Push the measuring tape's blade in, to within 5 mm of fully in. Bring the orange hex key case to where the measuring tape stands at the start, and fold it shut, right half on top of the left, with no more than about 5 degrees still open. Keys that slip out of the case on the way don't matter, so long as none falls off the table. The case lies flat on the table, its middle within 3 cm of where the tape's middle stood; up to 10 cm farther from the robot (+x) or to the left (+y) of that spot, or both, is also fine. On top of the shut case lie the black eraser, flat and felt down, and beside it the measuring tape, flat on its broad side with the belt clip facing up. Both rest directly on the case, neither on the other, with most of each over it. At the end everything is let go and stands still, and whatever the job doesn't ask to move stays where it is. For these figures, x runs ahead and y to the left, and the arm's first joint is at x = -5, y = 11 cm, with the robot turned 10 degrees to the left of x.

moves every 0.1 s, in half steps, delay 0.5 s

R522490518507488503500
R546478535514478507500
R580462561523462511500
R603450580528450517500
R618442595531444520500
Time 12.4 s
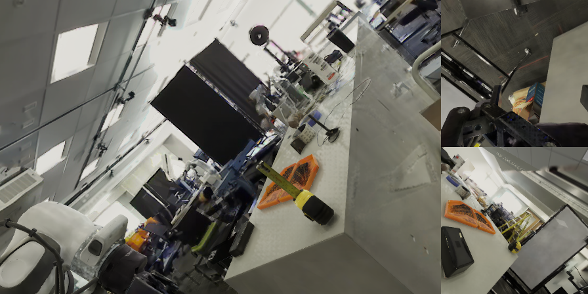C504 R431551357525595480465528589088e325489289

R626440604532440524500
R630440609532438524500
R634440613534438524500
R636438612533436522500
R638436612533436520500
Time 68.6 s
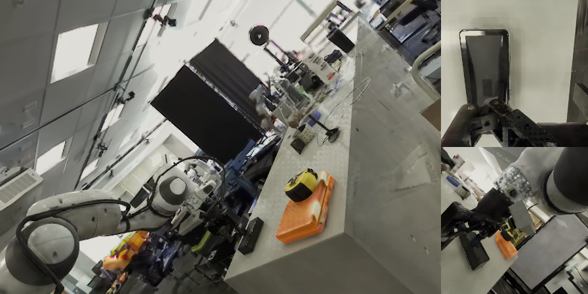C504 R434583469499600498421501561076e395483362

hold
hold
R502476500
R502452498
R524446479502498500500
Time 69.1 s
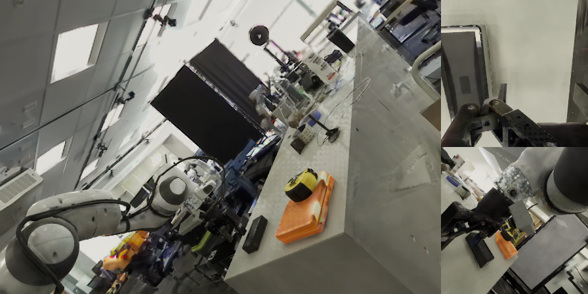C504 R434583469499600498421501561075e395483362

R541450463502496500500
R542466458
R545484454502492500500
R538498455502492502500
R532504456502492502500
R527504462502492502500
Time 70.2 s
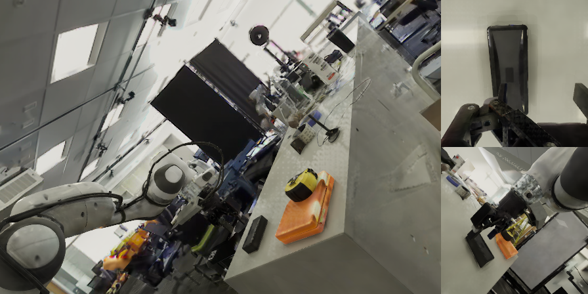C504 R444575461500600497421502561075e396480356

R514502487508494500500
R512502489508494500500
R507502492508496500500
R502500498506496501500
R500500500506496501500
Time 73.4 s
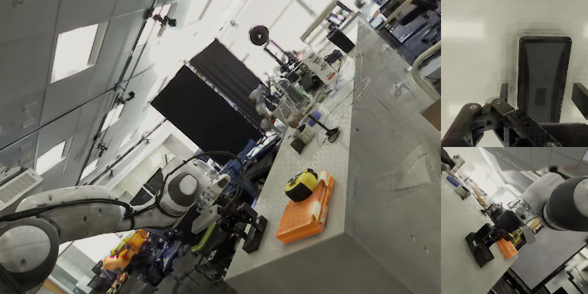C504 R449586456500600502417499556068e397479354

R501500504500500500460
hold
hold
hold
hold
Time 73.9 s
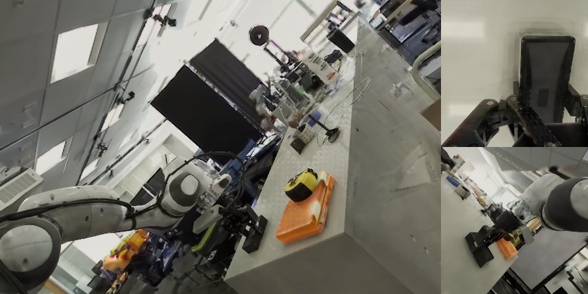C504 R449587456500600502418499557049e397479354

R498468498
R499434496
R499400494
R497374486
R500364473498490500490
R506366462498480500490
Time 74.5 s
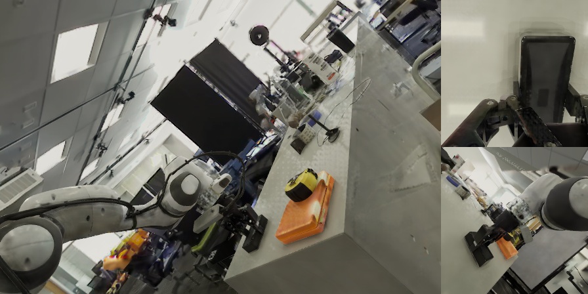C504 R450587457500600502418498557049e398479354

R517398445498466500490
R525430435498458502490
R530464430497452503490
R530484428497448503490
R528494429497446503490
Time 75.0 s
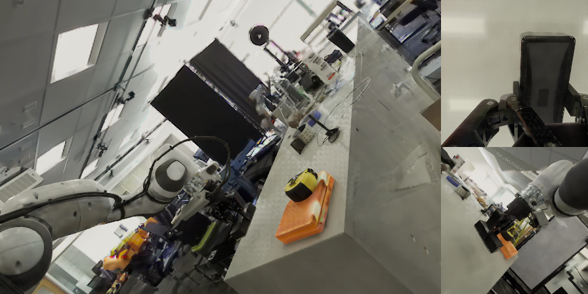C504 R451571458501600503416499554049e396477351

R523498428498446502490
R523496424498446500490
R523494424500446500490
R523494424500446500490
R523494426502446500490
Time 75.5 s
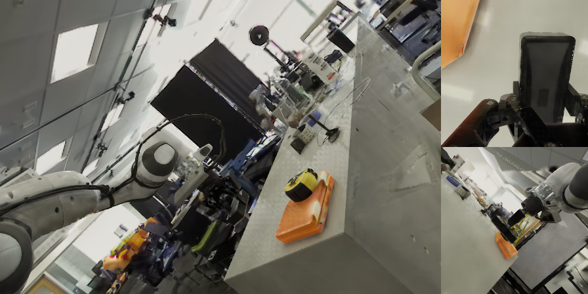C504 R459561449501600503404500529049e395475346

R525494427502446500490
R528496429502446500490
R528496431504446499490
R530496430504446499490
R530496430504446499490
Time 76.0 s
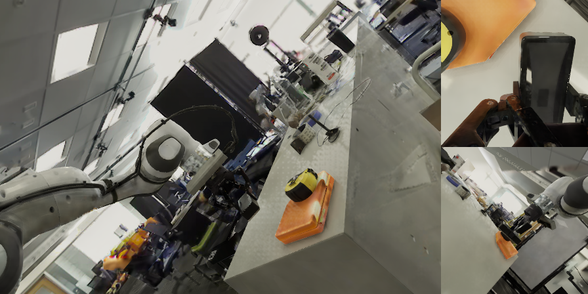C504 R467562438500600501400500494049e396474343

R531496432503446497490
R531496434503446497490
R529496435505446497490
R528510439505448497490
R526524441506452499490
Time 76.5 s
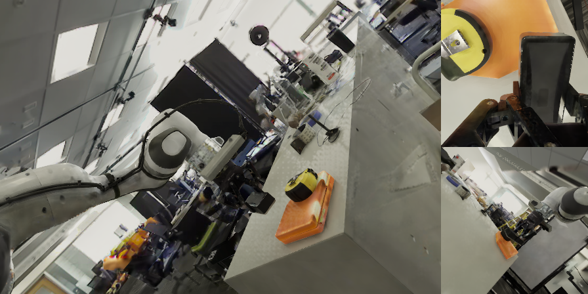C504 R475563427499600500408499460049e397473339

R513522456504468499490
R502532473504480499490
R493534487504490499490
R491534496504496499490
R491534498
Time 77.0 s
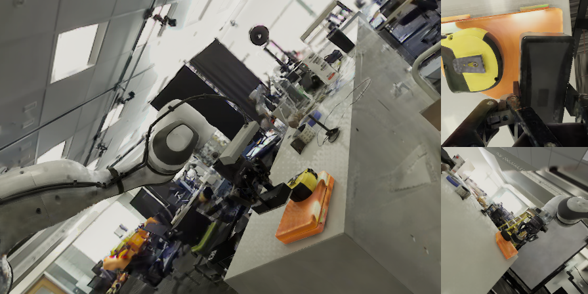C504 R484564417500600501427500431049e398472337

R494530499
R494526499
R494522499
R494514499
R494512499
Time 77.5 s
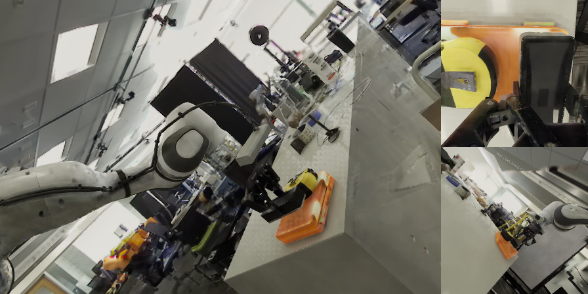C504 R485571412499600501436500423049e398472336

R494512499
R494516499
R494512499
R494508499
R494502499
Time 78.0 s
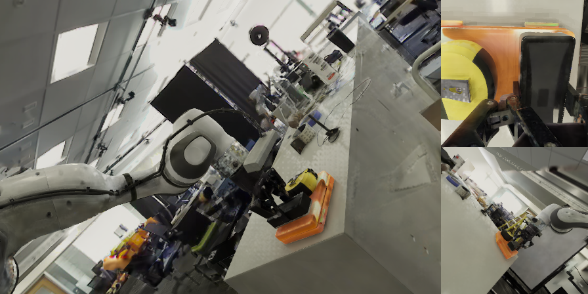C504 R485576412499600501436500423049e400473337

R494502499
R494502499
R493502497
R493502497
R493502497
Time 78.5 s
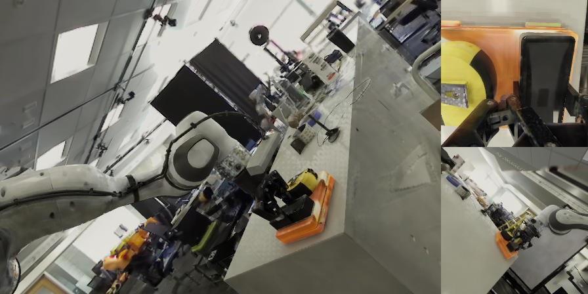C504 R485578412499600501436500423049e400473337

R493502497
R493502497
R493502497
R495502497
R495502497
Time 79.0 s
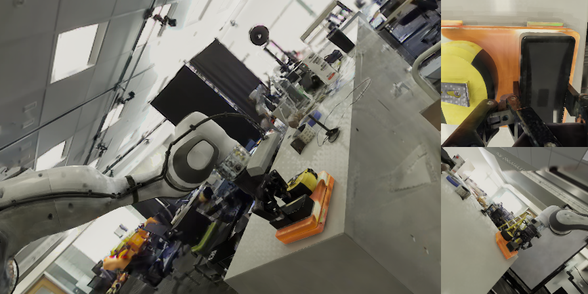C504 R485577413500600503436502423049e399473337

R497502497
R497502497
R497502497498500500514
R497502497498500500511
R497502497498500500511
R502498500500500500506
R509488504
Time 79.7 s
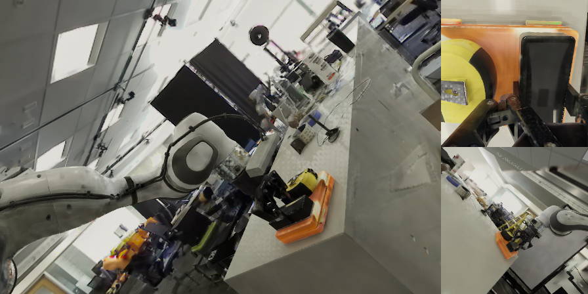C504 R485577413500600503436502423049e399473337

R511484506
R511484506
R511486506
R509492502
R504498501
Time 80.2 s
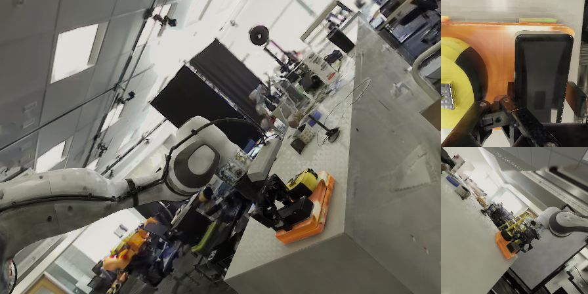C504 R483580412499600502436500423060e399473337

hold
R500478498
R499454496
R494422491
R489400486
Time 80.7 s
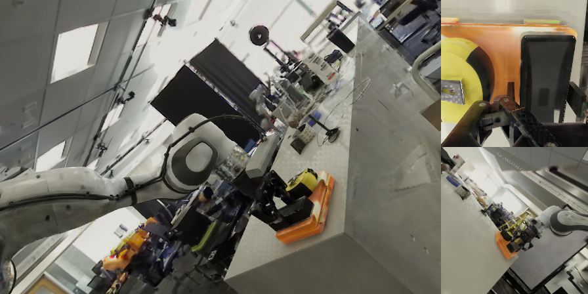C504 R484577412500600503436502423060e398472336

R480386482
R475382479
R473400481
R476420485
R483456489
R491482494
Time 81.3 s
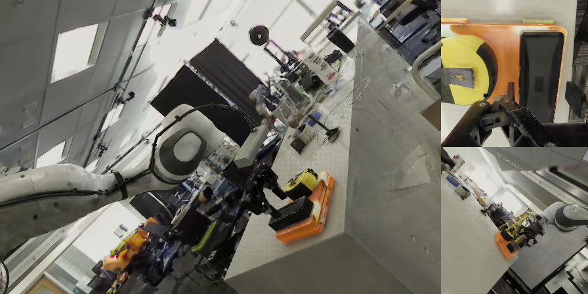C504 R484565412500600503436502423060e395471334

R495500497
R498506498
R498506500
R498506500
R498504500
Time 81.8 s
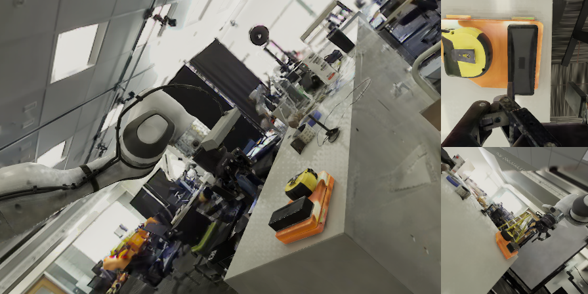C504 R481550409501600503436503423060e390469330

R500504502
R500504502
R501502504
hold
hold
hold
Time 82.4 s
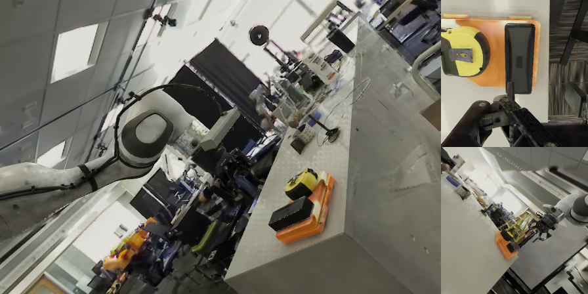C504 R480550409500600503436502423060e390469330

hold
hold
hold
hold
hold
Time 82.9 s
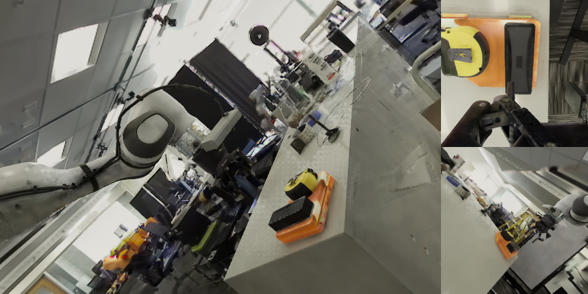C504 R480550409500600503436502423060e390469330

hold
hold
hold
hold
hold
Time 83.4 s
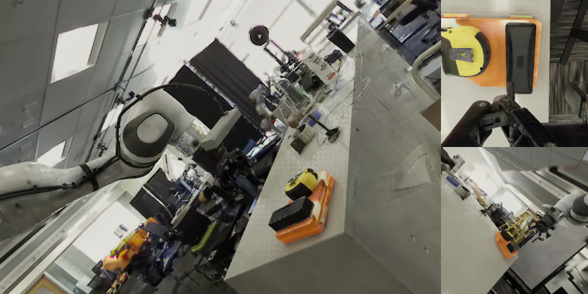C504 R480550409500600503436502423060e390469330

hold
hold
hold
hold
hold
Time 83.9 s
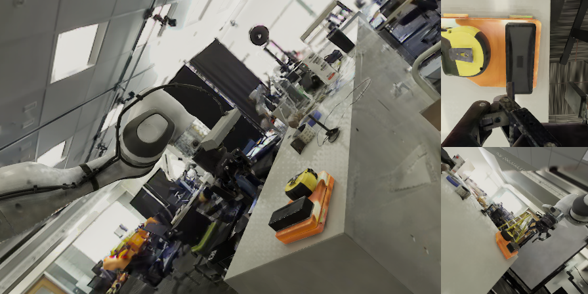C504 R480550409500600503436502423060e390469330

done
